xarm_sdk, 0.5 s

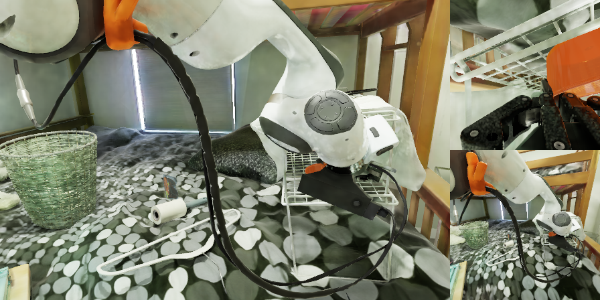R 807 -113 223, 74 34 -58, -31 94 15, 7. Camera 221 -488 492, 50 82 -29, 84 -54 -5
arm.set_servo_cartesian([807.1, -112.6, 223.1, 165.4, 53.0, -173.3])
arm.set_gripper_position(66)

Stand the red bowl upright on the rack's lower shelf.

arm.set_servo_cartesian([804.9, -112.6, 224.0, 165.5, 53.1, -173.1])
arm.set_gripper_position(4)
